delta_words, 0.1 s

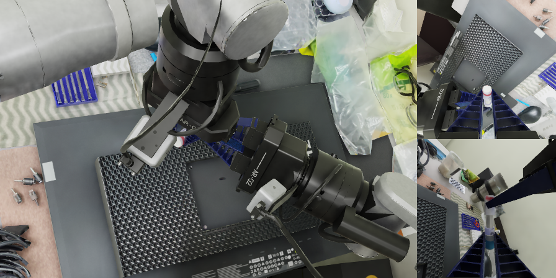R 226 670 247, -92 15 36, 7 -84 54, 15. L 189 642 217, 15 96 -22, -79 25 56, 15. Camera 847, 32 90 31, 94 -33 0

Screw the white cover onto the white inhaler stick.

R close 15 L right 4 down 4 away 5 tipaway 0 close 15
